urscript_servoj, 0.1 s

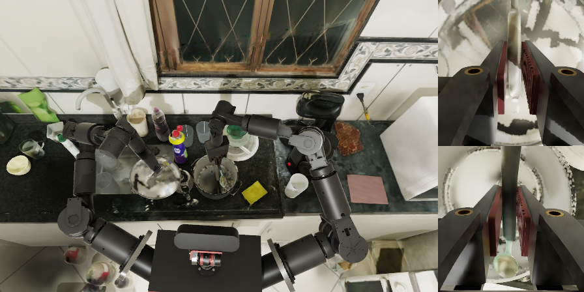R joints 33 86 -23 -58 128 77 50, 399 -9 315, 9 -3 -100, 36 -93 6, 12. L joints -6 53 -51 -114 -111 118 -69, 297 251 415, 6 -6 -100, -66 -75 0, 12. Camera -131 -18 1432, 48 1 -88, 5 -100 2
servoj([0.5837, 1.5018, -0.3993, -1.0044, 2.2366, 1.3441, 0.8781]) # right
rq_move(219) # right
servoj([-0.1079, 0.9221, -0.8831, -1.9980, -1.9435, 2.0583, -1.2081]) # left
rq_move(219) # left

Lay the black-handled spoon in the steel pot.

servoj([0.3857, 1.6025, -0.4209, -0.8651, 2.2196, 1.3079, 0.8131]) # right
rq_move(255) # right
rq_move(255) # left
